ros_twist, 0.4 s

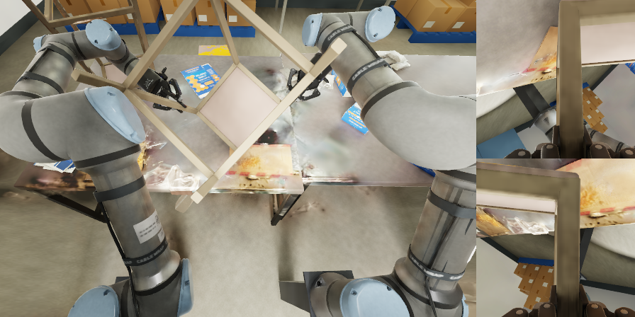R 600 -196 936, -50 66 -56, -58 -74 -35, 21. L 624 196 883, -48 -76 -45, 47 -65 60, 21. Camera 66 0 1428, 52 -2 -86, -2 -100 1

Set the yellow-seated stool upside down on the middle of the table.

right_twist: {linear: {x: 0.008, y: 0.032, z: -0.035}, angular: {x: 0.06, y: 0.32, z: -0.02}}
right_gripper: {position: 0.000}
left_twist: {linear: {x: 0.002, y: 0.035, z: -0.014}, angular: {x: 0.06, y: 0.32, z: -0.02}}
left_gripper: {position: 0.000}
